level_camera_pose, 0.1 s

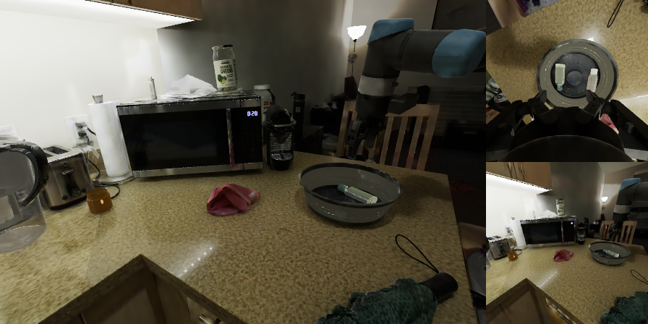R 306 219 610, -2 99 16, -78 9 -62, 85. Camera 390, -2 36 93, 100 5 0
R577555403498599516422509438085

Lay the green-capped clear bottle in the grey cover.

done
